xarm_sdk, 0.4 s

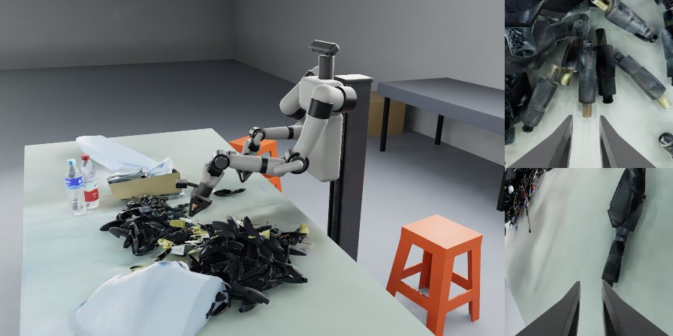R 272 -177 53, 41 77 -48, 38 -63 -68, 18. L 559 45 34, 47 -12 -87, -25 -97 0, 22. Camera 903 1706 830, -32 -88 -34, -94 34 0
right.set_servo_cartesian([272.4, -176.6, 52.7, -125.4, -33.4, -6.7])
right.set_gripper_position(169)
left.set_servo_cartesian([558.8, 44.6, 33.8, -179.7, -29.3, -14.4])
left.set_gripper_position(204)

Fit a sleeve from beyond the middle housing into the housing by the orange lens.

right.set_servo_cartesian([311.1, -174.9, 78.1, -141.1, -37.2, 5.7])
right.set_gripper_position(576)
left.set_servo_cartesian([564.6, 42.3, 20.0, -179.9, -29.8, -14.6])
left.set_gripper_position(207)
